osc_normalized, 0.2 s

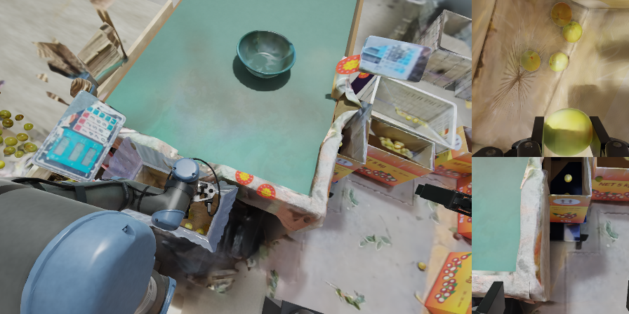R 377 -367 826, 49 1 -87, -3 -100 -2, 87. L 274 191 331, -19 4 -98, -94 -31 17, 34. Camera 146 36 1240, 40 3 -91, 28 -95 9

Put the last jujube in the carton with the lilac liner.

[0.000, 0.000, 0.000, 0.000, 0.000, 0.000, -1.00, 0.000, 0.000, 0.000, 0.000, 0.000, 0.000, 0.87]
